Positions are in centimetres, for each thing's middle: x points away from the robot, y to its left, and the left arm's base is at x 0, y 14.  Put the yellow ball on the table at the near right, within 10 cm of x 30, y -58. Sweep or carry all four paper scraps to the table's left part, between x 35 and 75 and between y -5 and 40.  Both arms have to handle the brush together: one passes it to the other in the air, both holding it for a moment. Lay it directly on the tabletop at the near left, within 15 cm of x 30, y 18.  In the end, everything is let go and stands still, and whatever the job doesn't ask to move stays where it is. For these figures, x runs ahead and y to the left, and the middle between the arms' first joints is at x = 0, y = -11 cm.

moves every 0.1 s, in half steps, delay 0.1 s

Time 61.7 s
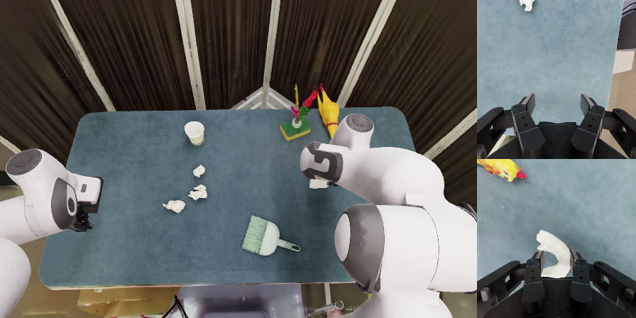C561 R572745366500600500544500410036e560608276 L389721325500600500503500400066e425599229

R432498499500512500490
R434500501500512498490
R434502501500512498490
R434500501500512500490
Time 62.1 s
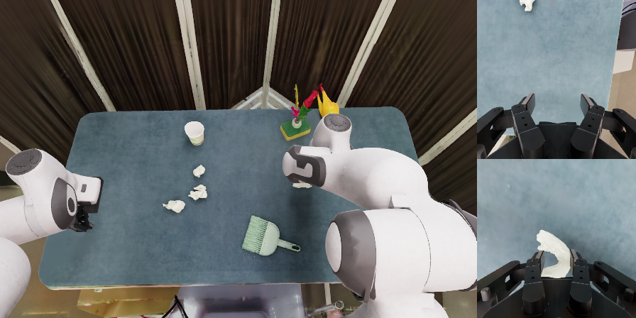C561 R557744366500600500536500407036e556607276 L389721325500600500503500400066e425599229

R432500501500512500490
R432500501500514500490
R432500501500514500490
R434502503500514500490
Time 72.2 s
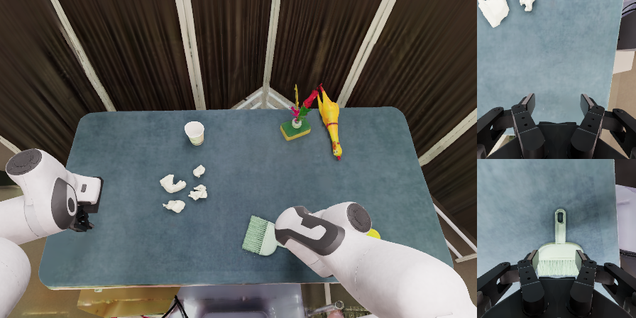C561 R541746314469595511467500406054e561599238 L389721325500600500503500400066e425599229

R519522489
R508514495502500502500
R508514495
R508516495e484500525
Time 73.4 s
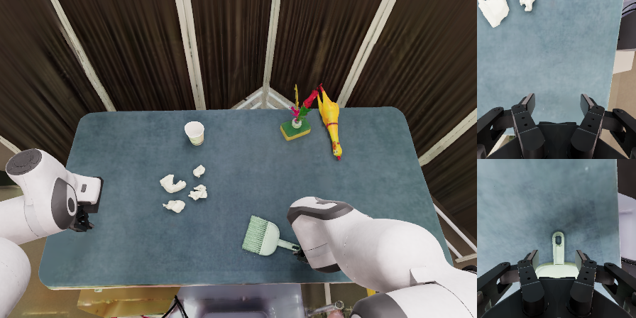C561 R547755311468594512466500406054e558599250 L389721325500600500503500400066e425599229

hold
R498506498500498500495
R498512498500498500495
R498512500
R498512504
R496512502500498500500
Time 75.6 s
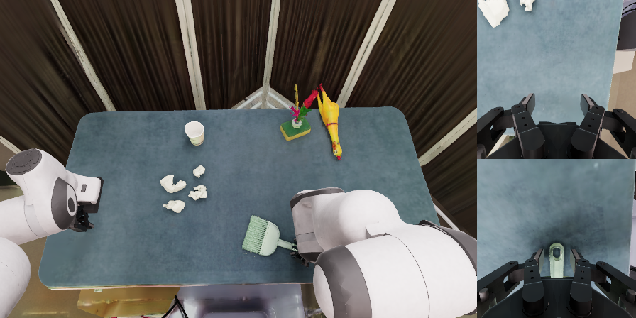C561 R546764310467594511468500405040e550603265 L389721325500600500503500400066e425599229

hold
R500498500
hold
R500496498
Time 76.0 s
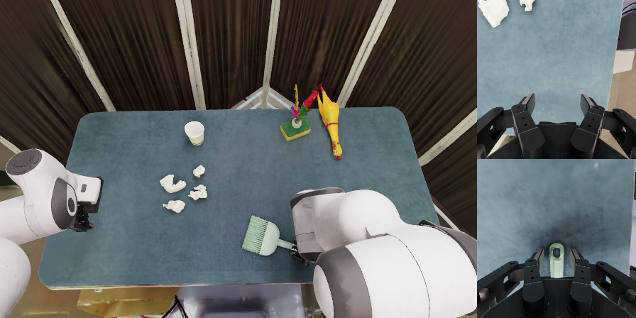C561 R546764310467594511468500405040e550603265 L389721325500600500503500400066e425599229

R500492498
R500492498500500500460
R500496500500500500460
R500500500500500500464
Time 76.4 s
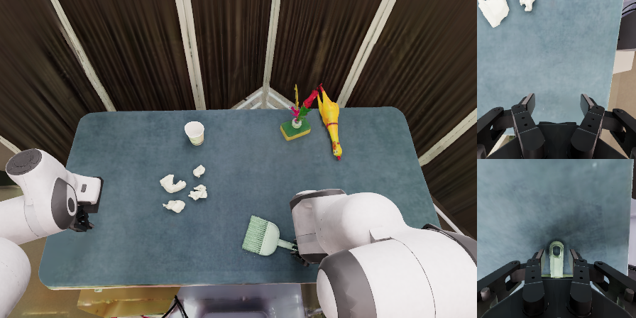C561 R546763310467594511468500405026e551603264 L389721325500600500503500400066e425599229

R500500500500500500474
R500500500500500500480
R500500500500500500480
R500500500500500500480
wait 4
R500474500
R500450500
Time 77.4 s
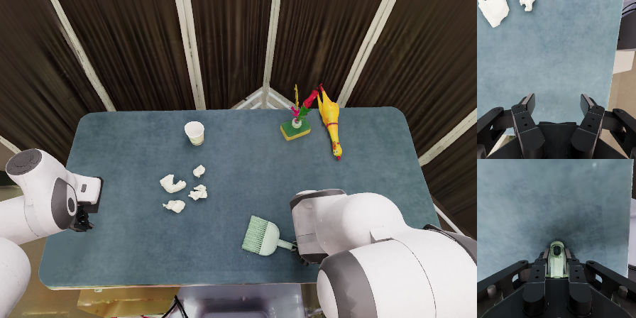C561 R546763310467594511468500405020e552602261 L389721325500600500503500400066e425599229

R500420498
R502416494
R505450492
R506476496e463498455
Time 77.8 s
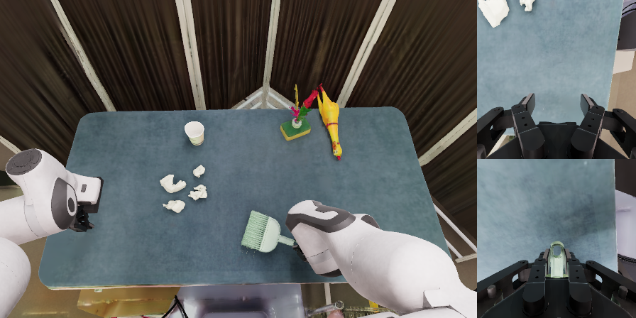C561 R545750310466593512468501405020e559599242 L389721325500600500503500400066e425599229

R506488496e482500479
R502494498e505500488
R496500498e518500501
Re518500505
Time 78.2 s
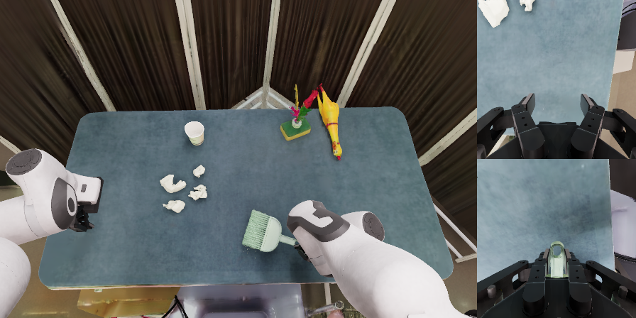C561 R546748310467594511468500405020e553598237 L389721325500600500503500400066e425599229

Re514500503
Re514500503
R483488507 L524500502500500498500
R465478511500498500490 L548500505500502494500
R449468518500496500490 L570498507501504492495
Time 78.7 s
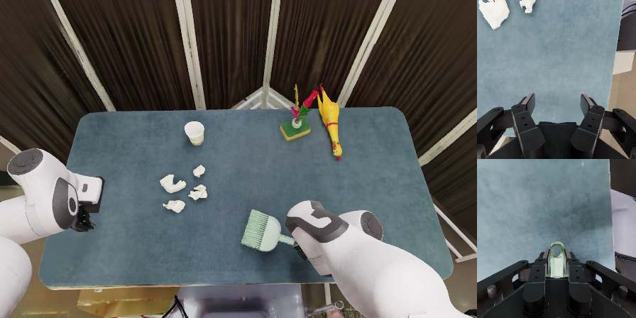C561 R544747311467594511468500405020e552599236 L392721326501600500502500400066e425599229

R445470518500496500490e480504468 L570496505501502490495
R444476520500496500490e481502483 L568498503501502490495
R444478520500496500490 L570500503501504488500
R444482522500496500490 L570502505501504488500
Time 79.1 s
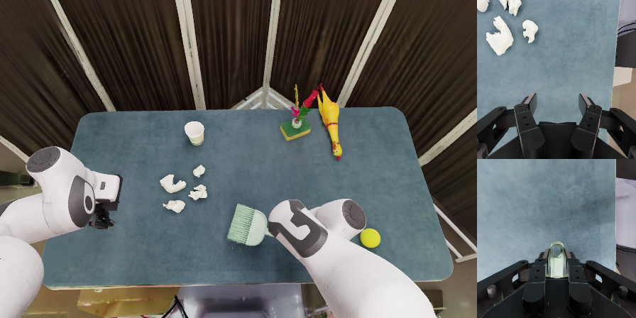C561 R533741315467594510472500404020e549599231 L407721327508600500500500400060e425599227

R442484520500494500490 L570502505499504488500
R440490522498494500490 L568502505499504488495
R440492522498496500490 L570504505501506488495
R440496524500496500490 L568506505501506488494
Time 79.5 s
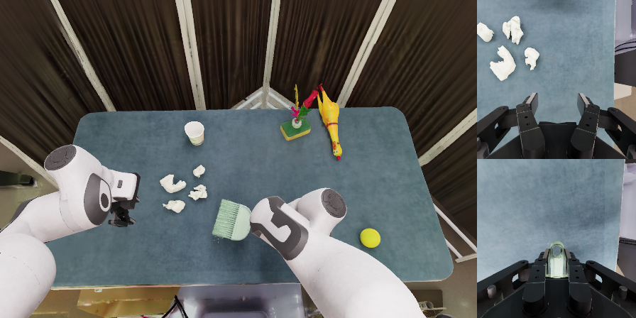C561 R521738319466594508476500403020e548599233 L421721328517599499496499400055e425599227

R440498524500494498490 L568508505499504486500
R440500522 L568508507499504486500
R440498526500496500490 L568508509499506488500
R440498524 L568508509501506488500
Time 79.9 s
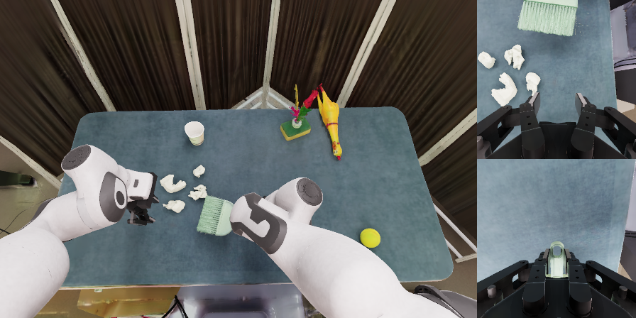C561 R508738324467594507479500402020e546599240 L436723329526596497492499400051e424599230

R442500524500496500490 L570508507499504486500
R446500520 L568508507499504486500
R455500519500498500490 L568508507499504488500
R477500510 L568506509499504488500
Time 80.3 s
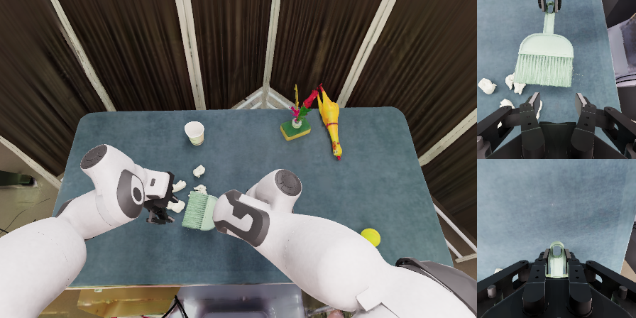C561 R497737329466594506482500402020e545600247 L450725330535593495489499401051e425599235

R494500504 L568508507499504488500
L568508509499504488500
L566508509501504490500
L540504505500502494500
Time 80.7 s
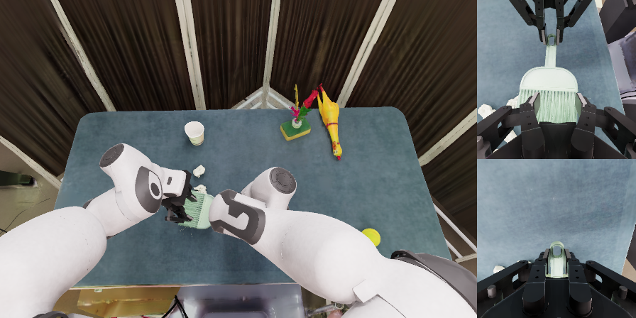C561 R495737330466594506482500402020e545600249 L466726331544590493485500401051e427599241

L532504504500502496500
L530502504498502496500
L540504505498502494500
L530504504
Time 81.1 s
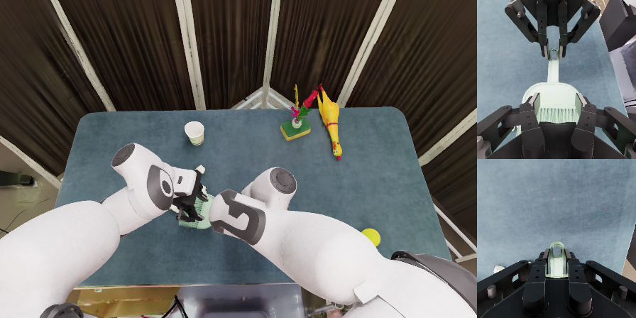C561 R495737330466594506482500402020e545600249 L472727332546588492484499401051e429599244

L520502503500502496500
L516502501
L518502503
L516502503
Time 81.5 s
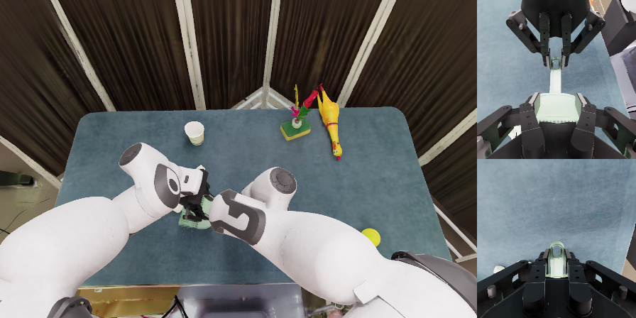C561 R495737330466594506482500402020e545600249 L477727332548587491482499402051e431599247

L516500503500500498500
L514502501
L512502501
L506502502
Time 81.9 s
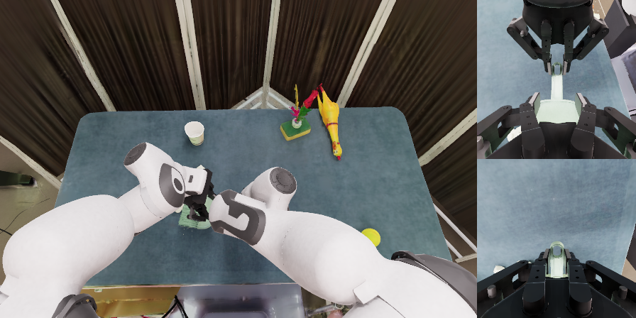C561 R495737330466594506482500402020e545600249 L480728332549587491482499402051e432599248

hold
hold
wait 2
L508514499500500498495
L516526497500500498495
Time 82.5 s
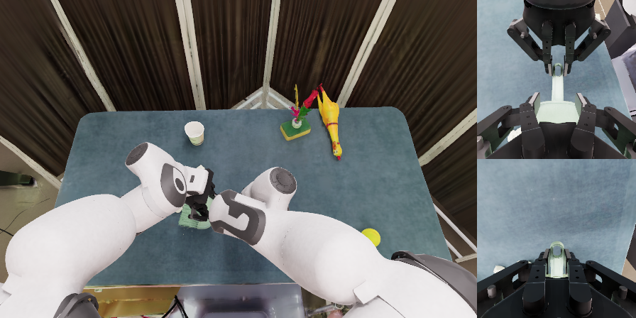C561 R495737330466594506482500402020e545600249 L480728332549587491482500402049e433599249

L514524497
L512518499
L512514501
L512520499
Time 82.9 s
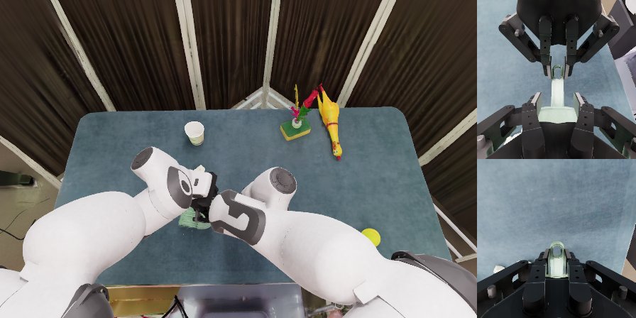C561 R495737330466594506482500402020e545600249 L483733332550586491482500402046e435600252

L512520499
L510510501
L508508501
L508512499
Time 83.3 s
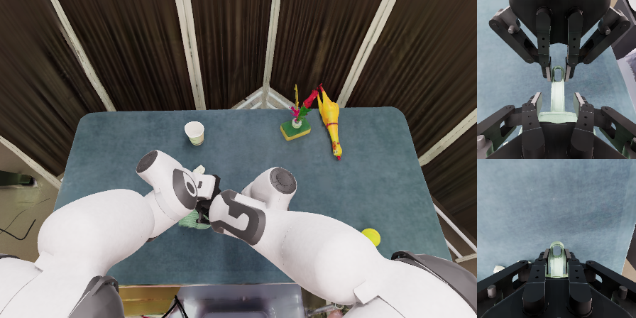C561 R495737330466594506482500402020e545600249 L485736332549586491482500402046e437600254

L508514499
L506512498
L504504500500500500460
L502500502500500500460
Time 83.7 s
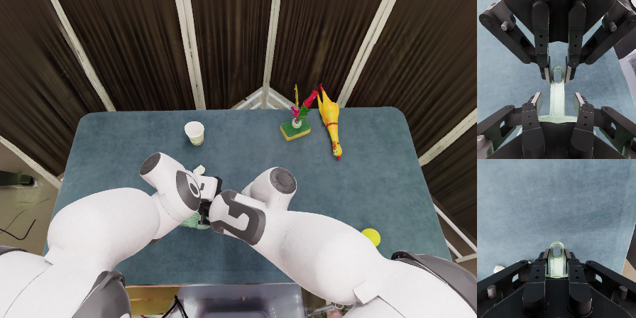C561 R495737330466594506482500402020e545600249 L486738331549587491482500402044e438601256

L502500500500500500460
L502500500500502500467
L500500500500500500476
L500500500500500500479
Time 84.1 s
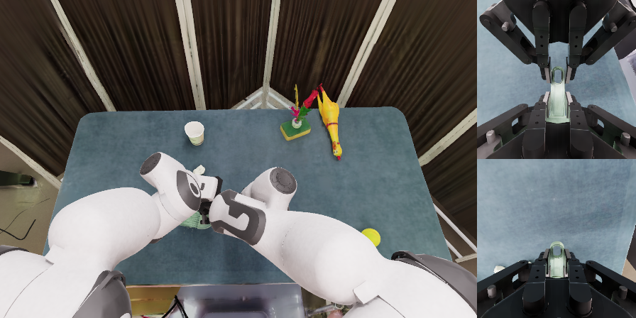C561 R495737330466594506482500402020e545600249 L486738331549586491482500402021e438601256

L500500500500500500479
L500500500500500500479
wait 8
R498500500500500500526
R498500500500500500526
R498500500500500500526
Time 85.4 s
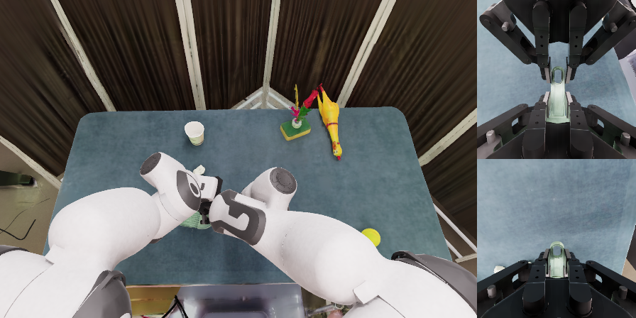C561 R495737329466594506482500402025e545600249 L486738331549586491482500402021e438601256

R504500502500500500517
R506502502500500498508
R504502500
hold
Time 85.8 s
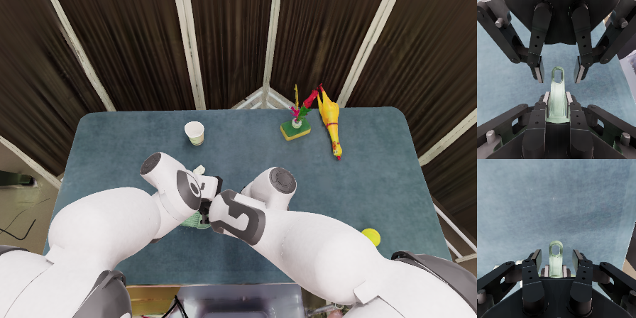C561 R495737329466594506482500402046e545600249 L486738332549586491482500402021e438601256

hold
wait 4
R508480501
R516460499
R528442496 L480502493
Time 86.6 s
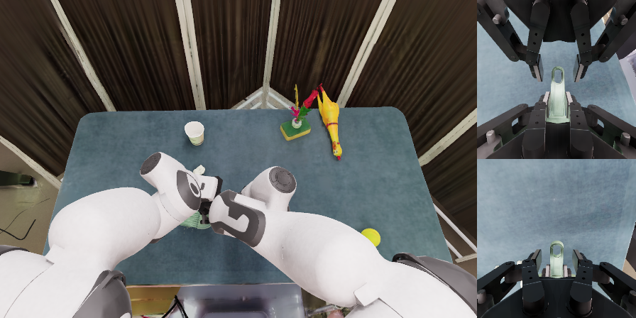C561 R496735330467594506482500402046e545600247 L486738332549586491482500402021e438601256

R535442493 L459504485
R546456495 L439504478
R552464498 L436500475
R560476498 L438502475
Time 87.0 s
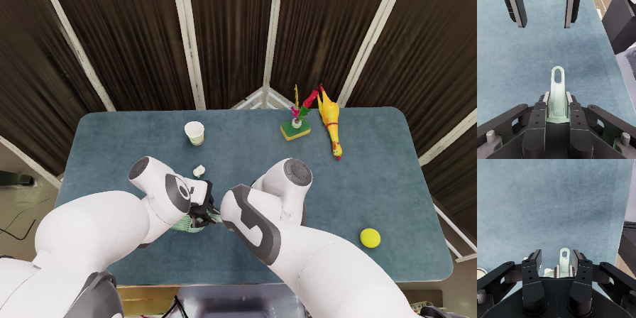C561 R505724329467594506482500402046e547599232 L476739328550586491483500402021e435600254

R560480498 L437504477
R554486498 L437504477
R546488499 L437504477
R524494498 L438502475
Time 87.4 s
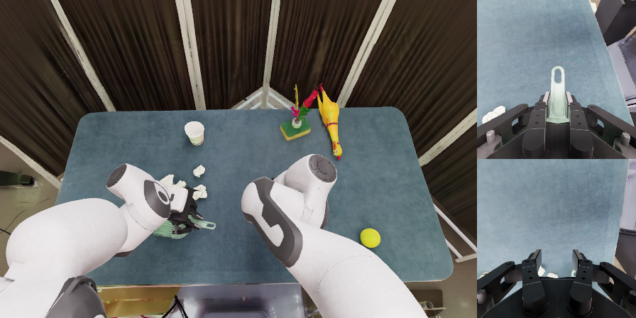C561 R516721329467594506482500402046e547600227 L463740323549586491483500402021e430599250

R508498499 L437504477
R496498498 L439502478
R496498500 L437504477
L440508476
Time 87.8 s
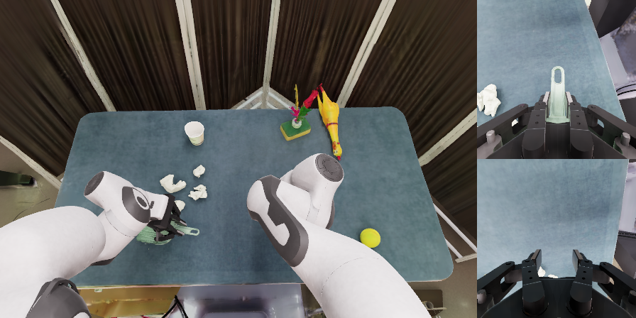C561 R518721329467594506482500402046e548600226 L451741319549586491483500402021e427599247

L439512478
L443522478
L445532482
L455548485
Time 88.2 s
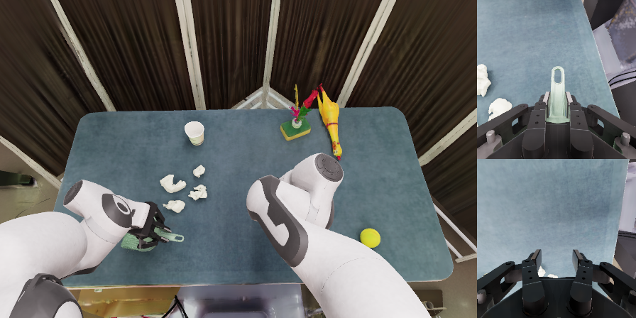C561 R517721329467594506482500402046e548600226 L439745315550586491483500402021e425599247

L467550492
L484534497
L492528501
L496526504
